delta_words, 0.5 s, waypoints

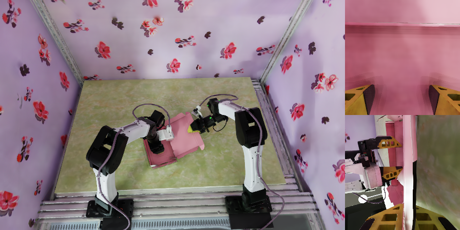R 95 911 500, -87 40 -30, 38 92 13, 2. L -68 971 452, 20 98 8, 32 1 -95, 59. Camera 986, 1 84 55, 100 -1 0

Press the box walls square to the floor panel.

R right 1 up 1 away 1 tipaway 1 close 2 L right 21 near 6 tipnear 1 tipleft 1 open 1
